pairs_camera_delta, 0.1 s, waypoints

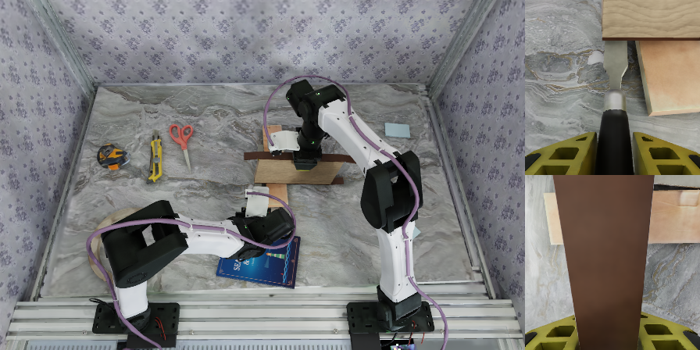R 102 -37 992, -13 49 86, -4 -87 49, 22. L -16 98 1015, 2 -33 94, 100 4 -1, 21. Camera 971, 0 -49 -87

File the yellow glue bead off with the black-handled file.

R: position x=-5 y=+8 z=+4 rotation rx=-0.6 ry=-0.3 rz=-1.3 grip=-21 | L: position x=-15 y=-14 z=+8 rotation rx=+2.1 ry=+0.5 rz=+0.0 grip=-21
